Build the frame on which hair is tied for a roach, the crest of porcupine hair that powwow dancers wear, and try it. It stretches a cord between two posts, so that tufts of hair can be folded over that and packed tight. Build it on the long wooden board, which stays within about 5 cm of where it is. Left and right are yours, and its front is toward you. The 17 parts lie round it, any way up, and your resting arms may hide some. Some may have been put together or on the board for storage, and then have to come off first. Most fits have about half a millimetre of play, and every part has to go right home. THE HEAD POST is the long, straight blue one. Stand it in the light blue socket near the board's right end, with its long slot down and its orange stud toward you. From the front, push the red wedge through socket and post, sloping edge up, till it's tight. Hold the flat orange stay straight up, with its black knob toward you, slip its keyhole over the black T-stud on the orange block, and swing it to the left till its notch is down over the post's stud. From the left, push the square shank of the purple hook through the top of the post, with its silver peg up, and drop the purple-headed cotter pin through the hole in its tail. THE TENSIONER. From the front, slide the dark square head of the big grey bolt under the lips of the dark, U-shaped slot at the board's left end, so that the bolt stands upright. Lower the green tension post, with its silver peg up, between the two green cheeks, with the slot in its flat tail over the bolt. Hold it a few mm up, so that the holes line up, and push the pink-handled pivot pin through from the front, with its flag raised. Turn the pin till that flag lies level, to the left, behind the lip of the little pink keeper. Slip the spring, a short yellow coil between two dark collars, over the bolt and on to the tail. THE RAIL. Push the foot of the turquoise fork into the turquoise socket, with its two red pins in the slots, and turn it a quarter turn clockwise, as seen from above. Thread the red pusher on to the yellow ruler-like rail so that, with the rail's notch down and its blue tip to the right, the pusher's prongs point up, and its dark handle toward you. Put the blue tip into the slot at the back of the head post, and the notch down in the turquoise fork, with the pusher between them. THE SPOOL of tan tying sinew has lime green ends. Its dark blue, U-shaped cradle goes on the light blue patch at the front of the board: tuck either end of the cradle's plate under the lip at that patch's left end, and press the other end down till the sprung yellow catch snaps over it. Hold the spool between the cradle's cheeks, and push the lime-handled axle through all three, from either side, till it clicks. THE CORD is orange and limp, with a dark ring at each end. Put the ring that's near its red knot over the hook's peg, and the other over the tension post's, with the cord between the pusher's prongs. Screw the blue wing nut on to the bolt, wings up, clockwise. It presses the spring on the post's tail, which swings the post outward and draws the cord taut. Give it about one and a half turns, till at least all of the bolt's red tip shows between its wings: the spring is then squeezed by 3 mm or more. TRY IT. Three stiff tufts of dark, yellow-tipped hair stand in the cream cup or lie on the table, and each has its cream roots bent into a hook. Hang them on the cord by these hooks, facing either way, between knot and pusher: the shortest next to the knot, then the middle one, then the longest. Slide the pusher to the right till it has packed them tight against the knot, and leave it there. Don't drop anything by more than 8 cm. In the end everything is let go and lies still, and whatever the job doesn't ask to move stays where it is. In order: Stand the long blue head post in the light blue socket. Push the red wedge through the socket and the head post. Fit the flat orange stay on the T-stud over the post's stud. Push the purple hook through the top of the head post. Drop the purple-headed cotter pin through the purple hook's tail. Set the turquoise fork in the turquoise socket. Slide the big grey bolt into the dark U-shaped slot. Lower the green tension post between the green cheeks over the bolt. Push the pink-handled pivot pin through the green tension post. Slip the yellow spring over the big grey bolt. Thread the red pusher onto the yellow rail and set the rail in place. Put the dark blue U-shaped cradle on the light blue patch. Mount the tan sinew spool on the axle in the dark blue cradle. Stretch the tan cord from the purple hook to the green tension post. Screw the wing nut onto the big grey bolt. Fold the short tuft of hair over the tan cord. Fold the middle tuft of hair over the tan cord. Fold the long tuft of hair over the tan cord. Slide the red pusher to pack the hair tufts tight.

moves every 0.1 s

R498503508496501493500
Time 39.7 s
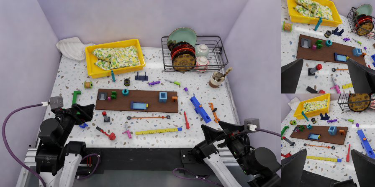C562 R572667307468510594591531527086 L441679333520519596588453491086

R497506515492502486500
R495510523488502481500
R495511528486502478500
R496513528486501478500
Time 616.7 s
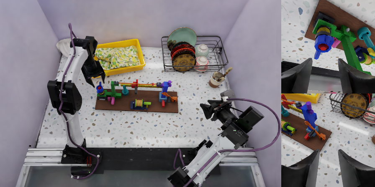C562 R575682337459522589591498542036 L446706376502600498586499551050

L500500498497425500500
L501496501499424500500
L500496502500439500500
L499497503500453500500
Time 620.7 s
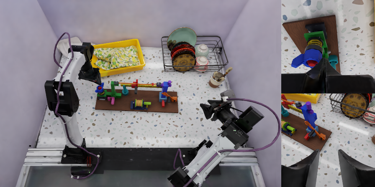C562 R575682337459522589591498542036 L446714382499600499521501598000

L522503486
L517502479
L513497475502498498500
L506495471
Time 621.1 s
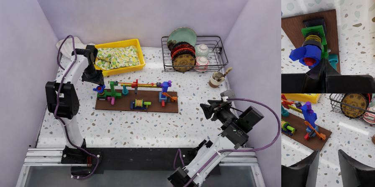C562 R575682337459522589591498542036 L449716381500600502520498598000

L502496467
L499499465494500499500
L499502467492501500500
L497505466490501500500
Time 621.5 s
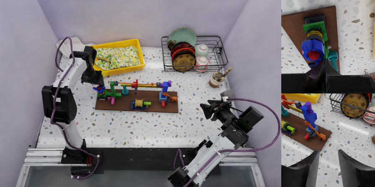C562 R575682337459522589591498542036 L450714379502600508519492598000

L495506466490501501500
L493506465490501501500
L490507466490500502500
L488507468491500502500
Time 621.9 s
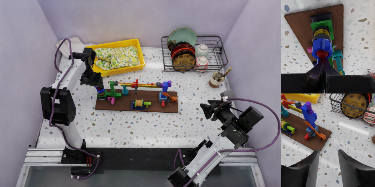C562 R575682337459522589591498542036 L449713375502600505519495598000

L490506475493500502500
L492506478494500502500
L494506481494500502500
L495506482495500502500
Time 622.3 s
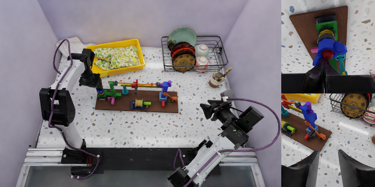C562 R575682337459522589591498542036 L448714373502600503519496598000

L495505483495500502500
L495505483495500502500
L495505485495500502500
L495505487496500502500
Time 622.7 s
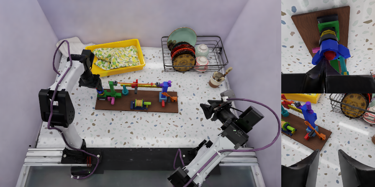C562 R575682337459522589591498542036 L448714372502600504519496598000

L496504488495500502500
L496504488495500502500
L496504488494500502500
L497504488494500502500
L497504489494500502500
L497504489494500502500
L497504489494500502500
L497504489494500502500
L497504489494500502500
L497504489494500502500
L497504489494500502500
L497504489494500502500
L497489485493500502500
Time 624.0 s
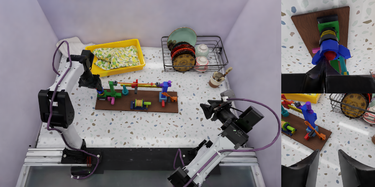C562 R575682337459522589591498542036 L448714372502600505519495598000

L496475482491500502500
L497474485493500502500
L499477493496501500500
L504485507
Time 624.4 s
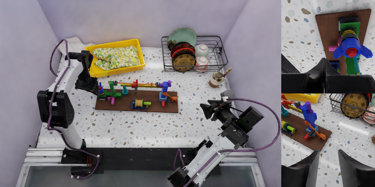C562 R575682337459522589591498542036 L444710362497599489519512597000

L508486524510500496500
L511487533513517494500
L511489535514534493500
L512490537514549492500
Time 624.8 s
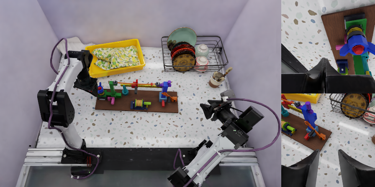C562 R575682337459522589591498542036 L443708360496599486529514595000

L512492536514557491500
L513493534513548491500
L513493533514537492500
L515493536514524493517
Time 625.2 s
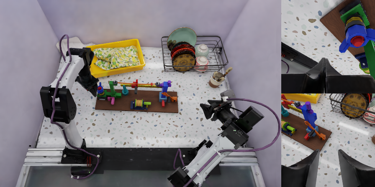C562 R575682337459522589591498542036 L442708361495599486568513572000

L515493540514514493517
L515493545514508493532
L515495546514504493519
L515495544514503494513
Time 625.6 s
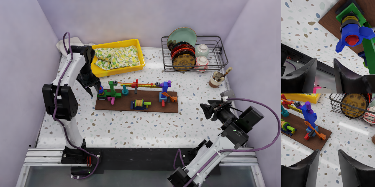C562 R575682337459522589591498542036 L442708363495599486576513564033

L516495543515502494518
L516495543516501494517
L516495544516500493512
L516495543516500493500
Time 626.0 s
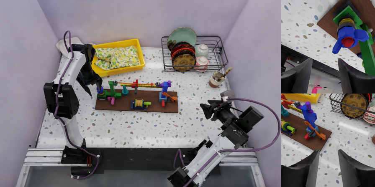C562 R575682337459522589591498542036 L442708365495599486577513563050

L516495542516500493500
L516495539515500494500
L516495537515500494500
L516495537515500493500
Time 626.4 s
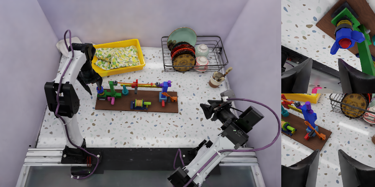C562 R575682337459522589591498542036 L442708366495599486577513563050

L516496536515500493500
L516496536515500493500
L515496534515500494500
L513498530513499494500
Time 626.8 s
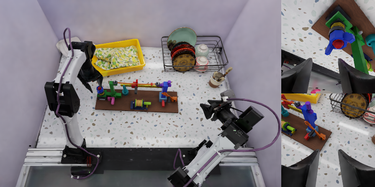C562 R575682337459522589591498542036 L443707370497600492577508563050

L510499523510499496500
L508500517507499497500
L505501511505500498500
L502501506503499499500
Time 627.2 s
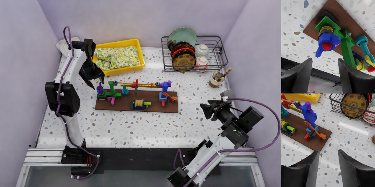C562 R575682337459522589591498542036 L445706375500600498577501563050

L500501503
hold
L498500497
L498500497
